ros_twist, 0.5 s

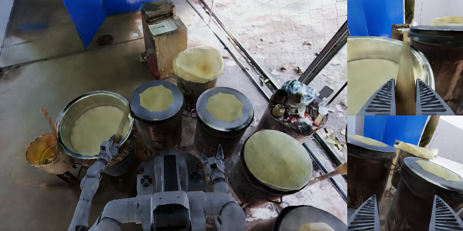R 365 -259 377, 93 -1 -36, 11 -94 31, 119. L 548 360 278, 90 -22 -38, -23 -97 0, 47. Camera -132 -21 1504, 56 -2 -83, -6 -100 -2

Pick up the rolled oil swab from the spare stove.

right_twist: {linear: {x: -0.066, y: -0.139, z: 0.061}, angular: {x: 0.22, y: -0.26, z: -0.16}}
right_gripper: {position: 0.119}
left_twist: {linear: {x: -0.035, y: 0.037, z: 0.067}, angular: {x: -0.12, y: 0.00, z: 0.36}}
left_gripper: {position: 0.029}
